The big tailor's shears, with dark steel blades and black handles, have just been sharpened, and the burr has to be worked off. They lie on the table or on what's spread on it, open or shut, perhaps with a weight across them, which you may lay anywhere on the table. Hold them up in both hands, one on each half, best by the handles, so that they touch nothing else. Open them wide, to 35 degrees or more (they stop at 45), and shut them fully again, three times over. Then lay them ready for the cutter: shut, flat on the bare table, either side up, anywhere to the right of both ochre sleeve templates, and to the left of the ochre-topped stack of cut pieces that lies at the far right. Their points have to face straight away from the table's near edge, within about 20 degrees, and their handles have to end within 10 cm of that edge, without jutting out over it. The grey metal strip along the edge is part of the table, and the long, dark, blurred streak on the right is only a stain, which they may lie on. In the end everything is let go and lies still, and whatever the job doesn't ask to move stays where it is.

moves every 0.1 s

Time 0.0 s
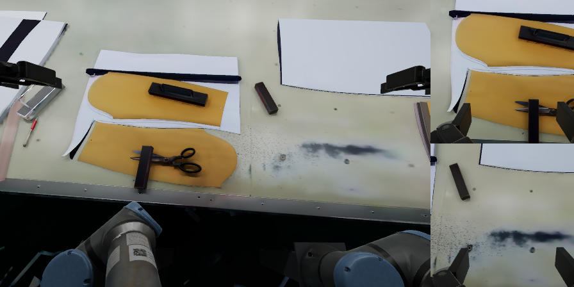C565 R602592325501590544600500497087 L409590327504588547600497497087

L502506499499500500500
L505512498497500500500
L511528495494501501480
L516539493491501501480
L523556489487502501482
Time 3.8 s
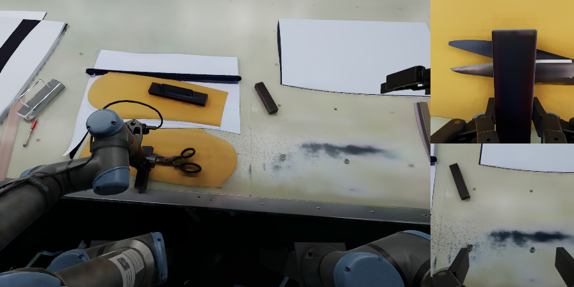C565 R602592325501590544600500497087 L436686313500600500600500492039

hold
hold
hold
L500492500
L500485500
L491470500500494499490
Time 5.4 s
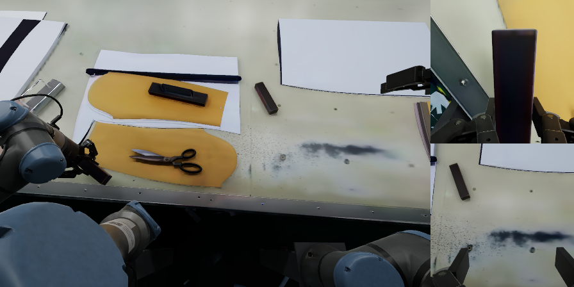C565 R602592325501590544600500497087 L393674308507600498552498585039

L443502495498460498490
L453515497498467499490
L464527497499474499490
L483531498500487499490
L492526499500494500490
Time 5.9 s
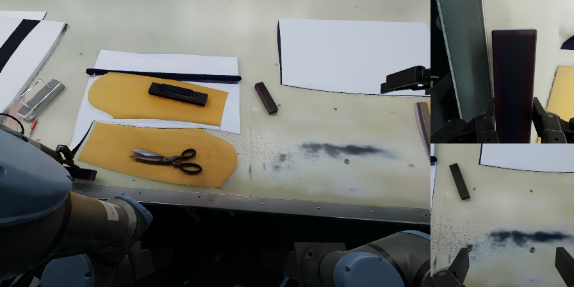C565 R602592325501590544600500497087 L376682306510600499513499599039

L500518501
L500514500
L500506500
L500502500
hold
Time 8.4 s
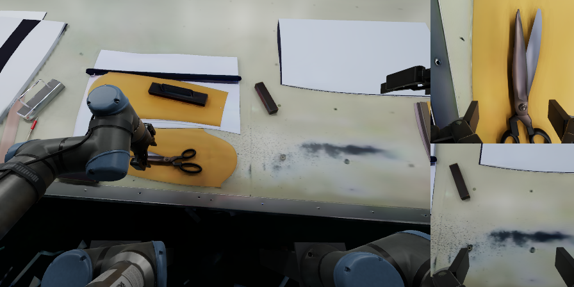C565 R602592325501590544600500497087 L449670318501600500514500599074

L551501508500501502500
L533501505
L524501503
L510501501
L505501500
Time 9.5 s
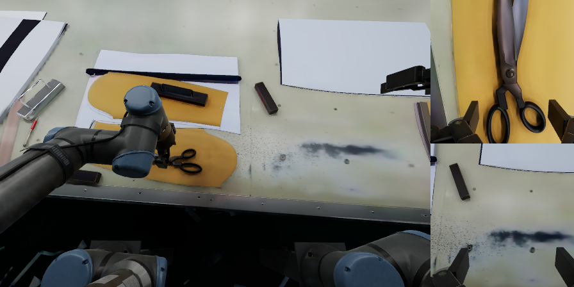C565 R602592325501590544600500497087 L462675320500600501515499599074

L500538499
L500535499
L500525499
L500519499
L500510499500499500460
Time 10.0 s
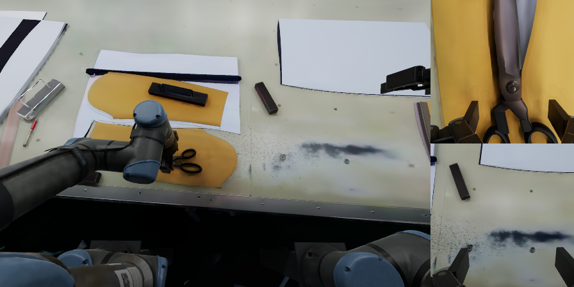C565 R602592325501590544600500497087 L462688320500600501514499599073

L500507498499499500460
L500502499499499500460
L500501499499500500460
L500499500500500500460
L500499500500500500468
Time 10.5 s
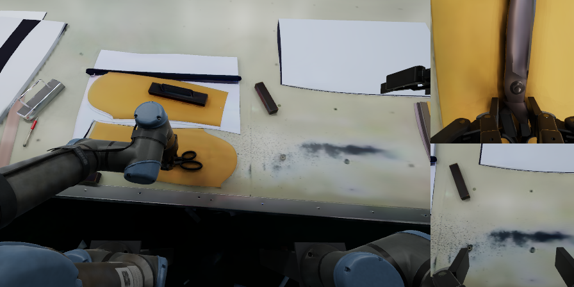C565 R602592325501590544600500497087 L462689320500600500514500599033

L500500500500500500467
L500500500500500500467
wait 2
L501494500
L502488500
L506472501
L510461501
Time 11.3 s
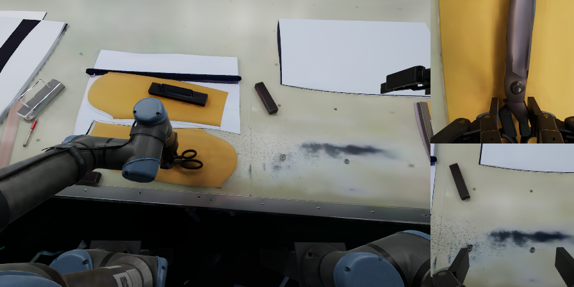C565 R602592325501590544600500497087 L463683320500600500514500599033

L522447502500502499490
L531442501499504498490
L549447503498508495490
L559458503497510493490
R502503499499500503500 L570475503496513491490
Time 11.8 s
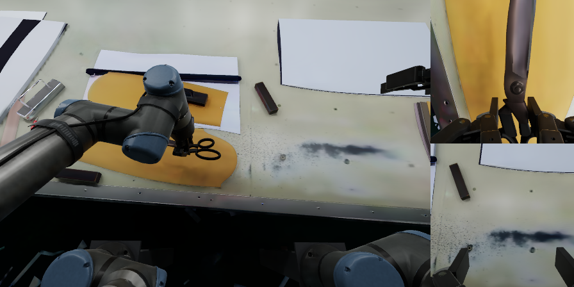C565 R602592325501590544600500497087 L482660321506600497524502597033

R503506499498501505500 L572485503496513490490
R508515498495502512500 L574492503495515490490
R510521497493503517500 L574492503495515490490
R516531495490504526460 L574492503495515490490
R518535494488505530460 L574492503495515490490
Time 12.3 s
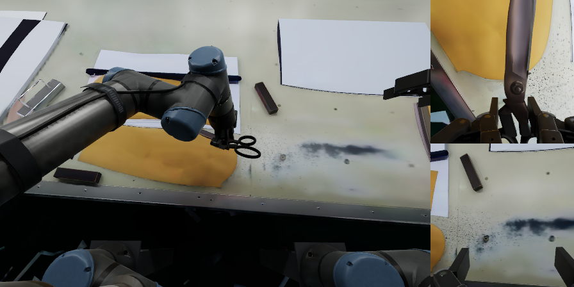C565 R606600323479591536596525492078 L516656323520597486546503589033

R521540493487505534460 L574493503495515490490
R521540493486505535472 L575493503495515490490
R519541493487506535489 L575493502495515490490
R517542494486506535495 L575492502495515490490
R512546495487506534500 L575492502495515490490
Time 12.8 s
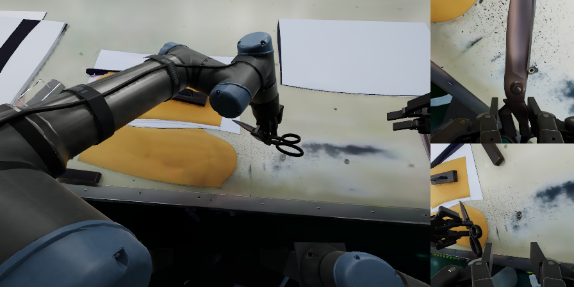C565 R614619320435573521568568474041 L550652324530591473566500575033

R508549496486505534500 L574493502495515490490
R495552499489505529500 L573496503495515490490
R484554501490504524500 L572500502495514490490
R474546504495502514500 L556514502497511492490
R471537505497501506500 L540526501498508495490
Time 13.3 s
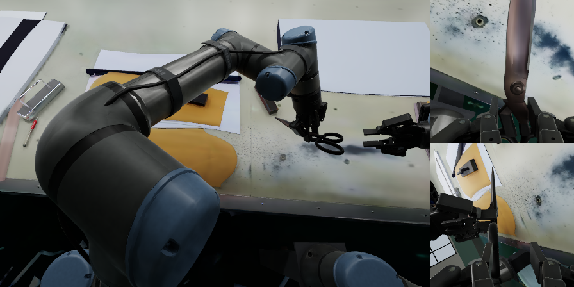C565 R609641320413547516537583459041 L580653326536584460580494560033

R476522504 L518528500499504498490
R483515503 L509521500
R493505502 L501510499
R497503501 L500506499
hold
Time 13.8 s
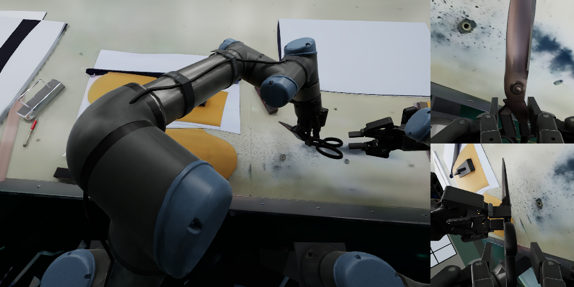C565 R604646321413547516537583459041 L583660326536584459581494558033

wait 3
R496503500501500501500
R492505501502500502500
R482511503503501502500
R475514505503501501500
R476513504
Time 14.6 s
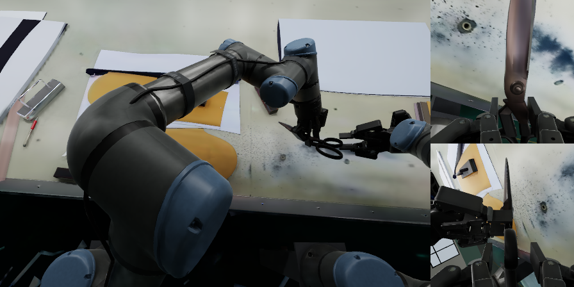C565 R597650322412544519535585461041 L583660326536584459581494558033

R483508504
R491504502499500500460
R494503501499500500460
R498501500500500500460
R499501500500500500476
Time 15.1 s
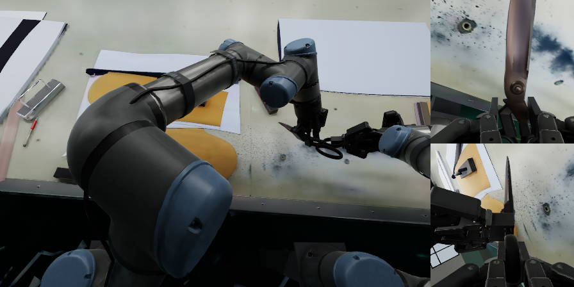C565 R594652323412545519535585461015 L583660326536584459581494558033

R500500500500500500485
R500500500500500501485
R500500500500500501485 L500499501500500500514
L500498501500500500512
L498493503500500500512
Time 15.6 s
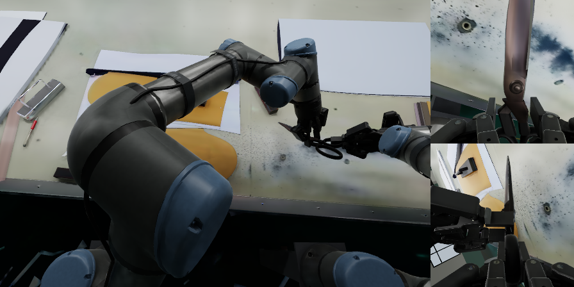C565 R594652323412544519534585461015 L583660326536584459581494558042

L495489505500500500506
L495479496500499500500
L497470486501498501500
L501469471501497502475
L504475464502497503475
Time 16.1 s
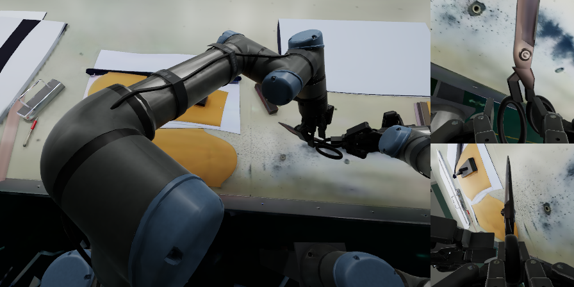C565 R594652323412544519534585461015 L582650320536584460580495560035

L504483470501498502477
L503488480501499501493
L501494493
L500497496
hold
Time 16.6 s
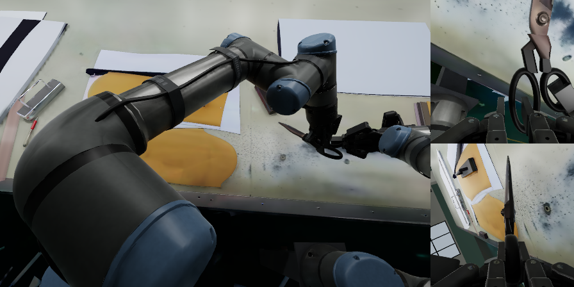C565 R594652323412544519534585461015 L584647313535585461579495561020

hold
L500498500
L500498500
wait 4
L501502499499500501500
L502504497499501502500
L504511495
L506517493
L505516494
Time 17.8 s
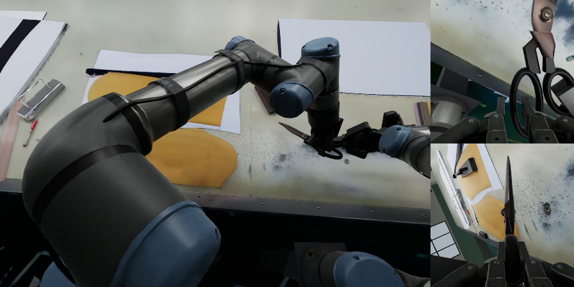C565 R594652323412544519534585461015 L585649311534585460580497560020

L504513494
L501508497
L501506498
L500503500499500501480
L501503501499500501480
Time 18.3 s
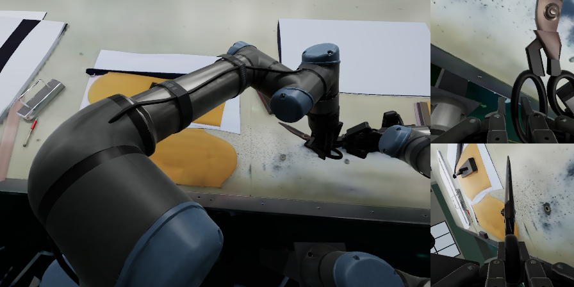C565 R594652323412544519534585461015 L586651310533585460580497560014

L501502501499500500482
L500502500499500500490
L500502500499500500490
L500502500500500500490
hold
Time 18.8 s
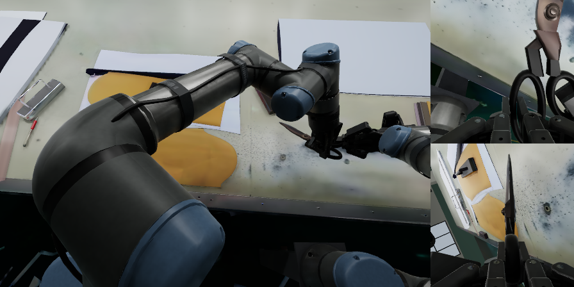C565 R594652323412544519534585461015 L586652310533585460580497560010

hold
hold
hold
L495502498502505498490
L490502497504510495490
L479506495508521490490
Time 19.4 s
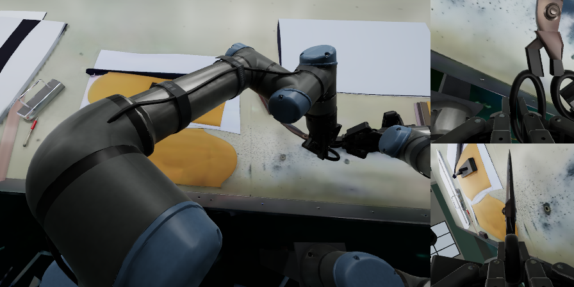C565 R594652323412544519534585461015 L584653309534585460584492553010

L473508495511528486490
L468511498514533484490
L468512501514533484490
L476510504511526487490
L483507504507519490490
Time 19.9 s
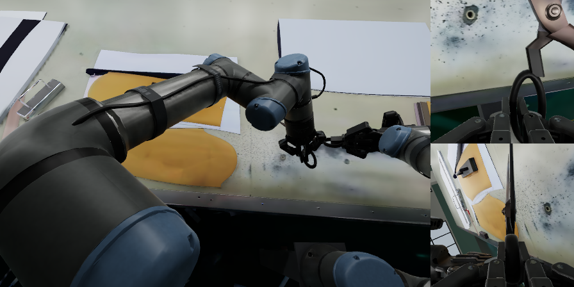C565 R594652323412544519534585461015 L572658309534585460594466507010

L493503503503509495490
L496500501502504498490
hold
hold
hold
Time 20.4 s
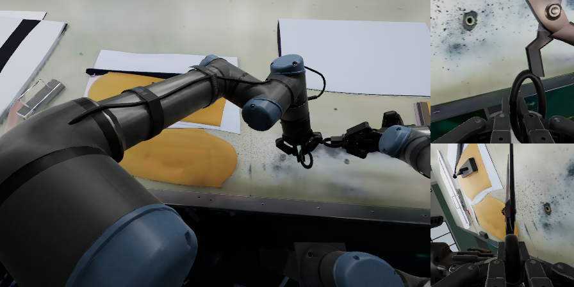C565 R594652323412544519534585461015 L570658309534585460593463501010

hold
L505496499498494503490
L510494498495489505490
L520490498491478511490
L527488498488471514490
L533488501486465517490
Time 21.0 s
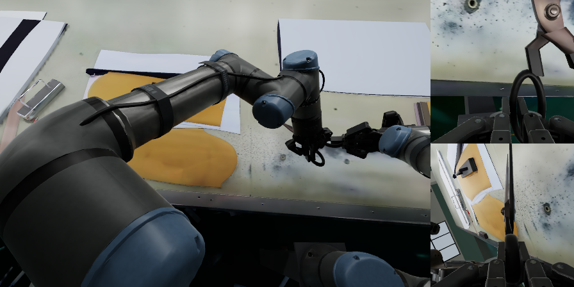C565 R594652323412544519534585461015 L577654309534585460592478532010

L533490504486466517490
L527494505489473513490
L519497505492481510490
L509500503496491504490
L504501501498496502490
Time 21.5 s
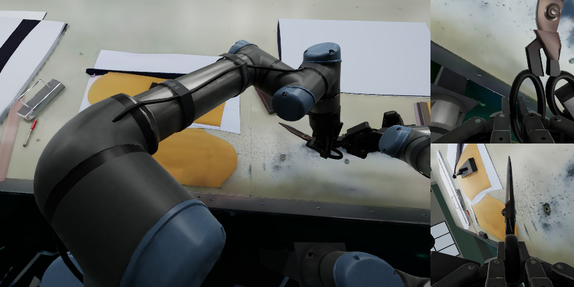C565 R594652323412544519534585461015 L587651310533585460578499562010

L501501501
L501501502
L496502500502506497490
L491503498505511495490
L479507496509522489490
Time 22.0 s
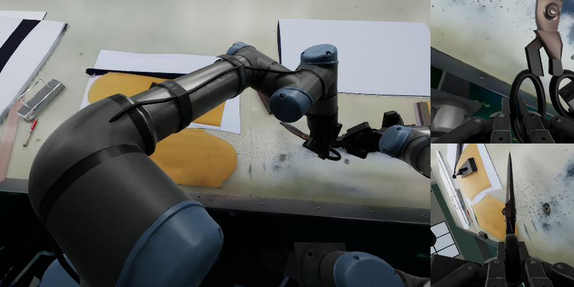C565 R594652323412544519534585461015 L584652309533585460583493555010

L472509495512529486490
L467512498514534483490
L468513502514534483490
L475511504511527486490
L483509505508520490490
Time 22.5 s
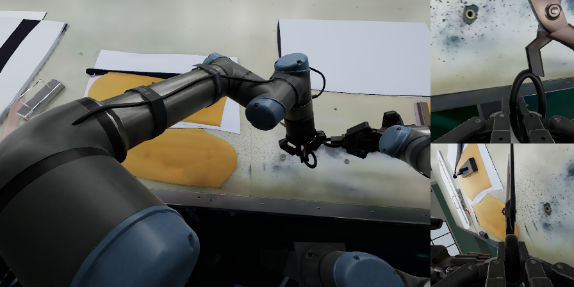C565 R594652323412544519534585461015 L571657309534585460594466507010

L493504503504509495490
L497502501502504498490
L504497499498495502490
L509495498496489505490
L520490497491478511490
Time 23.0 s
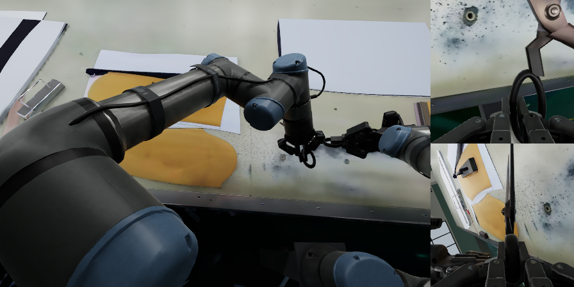C565 R594652323412544519534585461015 L572657309535585460594467511010

L528488498488471514490
L533488501486466517490
L533490504486466517490
L527494505489473514490
L519497505492480510490
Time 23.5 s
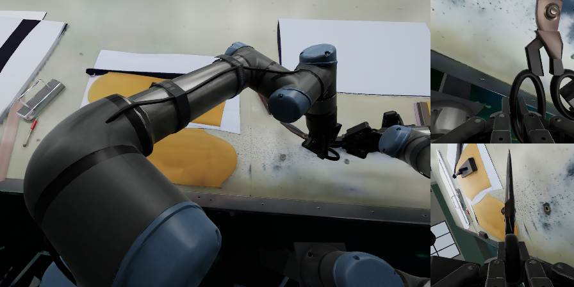C565 R594652323412544519534585461015 L585652310533585460582495558010

L509500503496491504490
L504501501498496502490
L502501501
L501501502
L496502500502505497490
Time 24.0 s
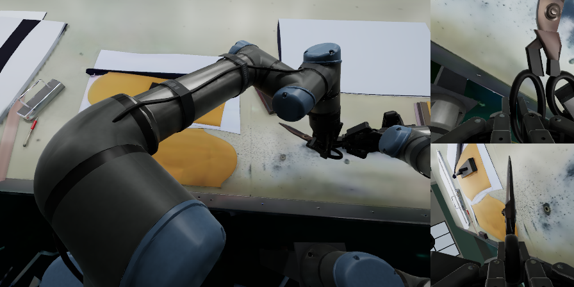C565 R594652323412544519534585461015 L586652310533585460579499562010

L491503498504511494490
L480507496509522489490
L472509496512529486490
L467513498514534483490
L468514502514534483490
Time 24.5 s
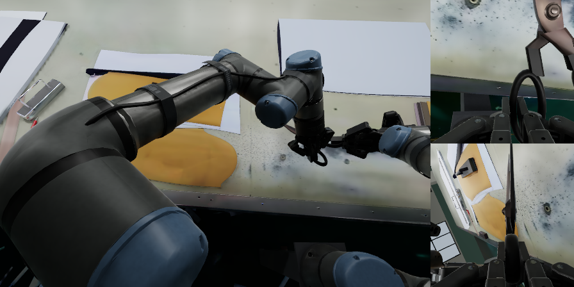C565 R594652323412544519534585461015 L576655308534585460593475526010

L475512504511527486490
L482509505508520490490
L492504503504509495490
L497501501502504498490
L505497499498495503490
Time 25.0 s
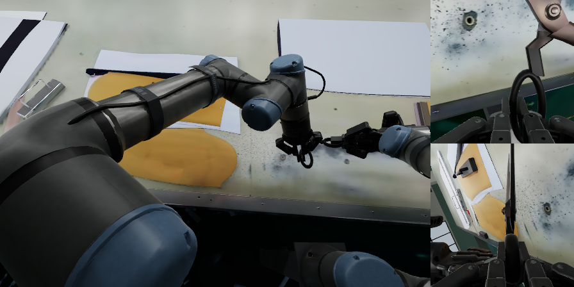C565 R594652323412544519534585461015 L570658310535585460593463502010

L509495498496490505490
L520490497491478511490
L528489497488471514490
L534488501486465517490
L534490504486466517490
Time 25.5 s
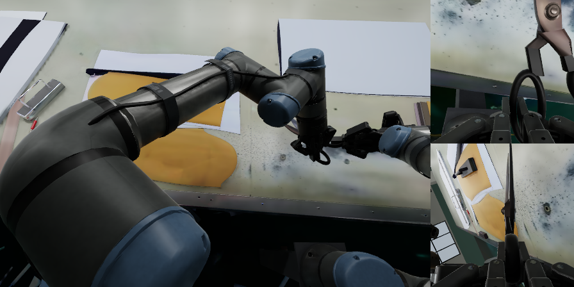C565 R594652323412544519534585461015 L581653309534585460589484542010

L526493506489473513490
L519497505492481510490
L509500503496491504490
L505501501498496502490
L501501501
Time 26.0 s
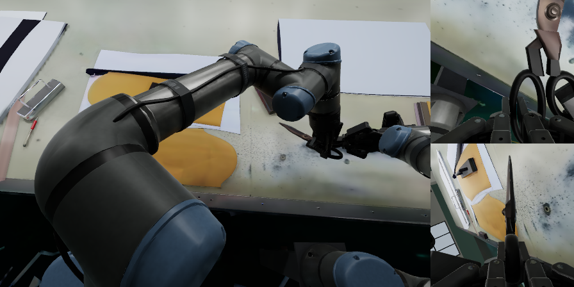C565 R594652323412544519534585461015 L587652310533585460578499562010

L501501501
L501501502
L501501502
L501501502
L501501502
R500499500500500500526 L501501502
R500499500500500500526 L501501502
R506496498500500500526 L501501502
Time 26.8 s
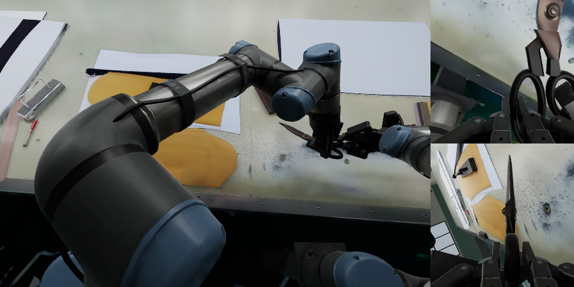C565 R594652323412544519534585461031 L587652310534585460578499562010

R512494497500500500516
R528485494
R539480492
R555469491 L498503497501502501490
R561464491 L496506495502503501490
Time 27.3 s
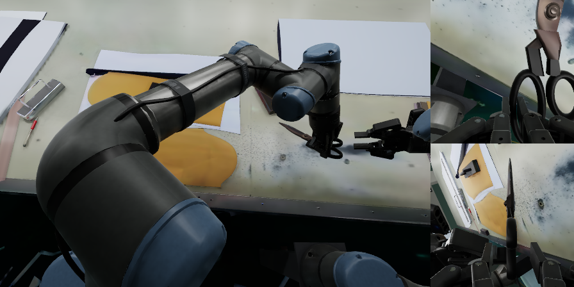C565 R610643320412544519534585461041 L587652310533585460579498561010

R566458492 L489514488506507503490
R564457493 L484519483508510504490
R557461494 L477524479512515505490
R549466495 L473528479513517506490
R533478496 L469532480514519506490
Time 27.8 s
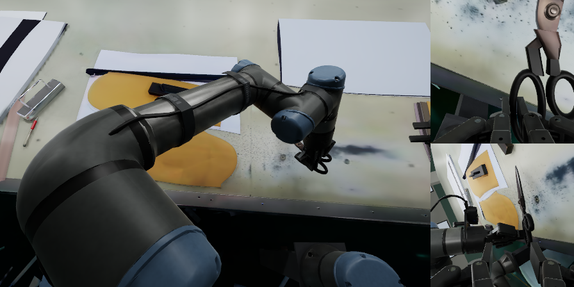C565 R636625317412544519534585461041 L578663303519593469589496544010

R523485498 L468532482513518507490
R509495499 L466532486513518506490
R505498500 L465531489514518506490
L464531493514518506490
L464530495514518507490
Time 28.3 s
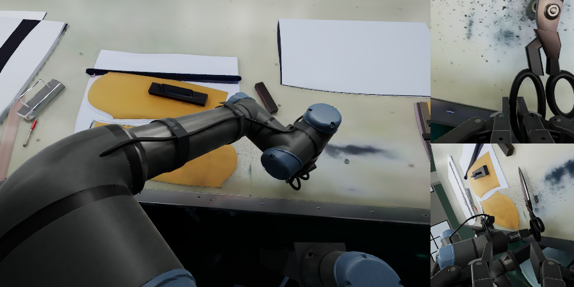C565 R640622317412544519534585461041 L562678298503599486599500517010

L470529498513515506490
L475527500513512504490
L487521501510506502490
L493515500508503501490
L500506500504501500490
